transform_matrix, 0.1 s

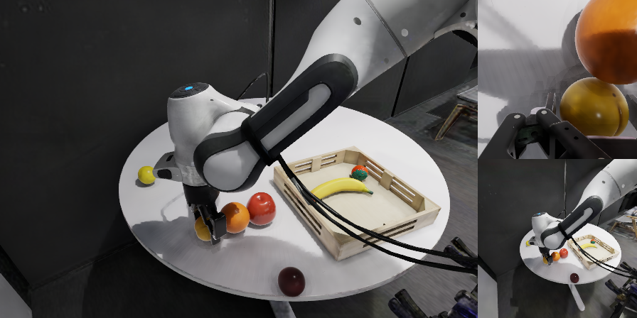R 629 351 19, 0 0 -100, -100 -1 0, 73. Camera 199 536 531, 69 -45 -56, -56 -82 -3
matrix: 0.010 -1.000 -0.005 0.629 -1.000 -0.010 0.000 0.351 0.000 0.005 -1.000 0.019; gripper: 0.073

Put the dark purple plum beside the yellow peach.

matrix: 0.010 -1.000 -0.005 0.628 -1.000 -0.010 0.000 0.351 -0.001 0.005 -1.000 0.029; gripper: 0.088
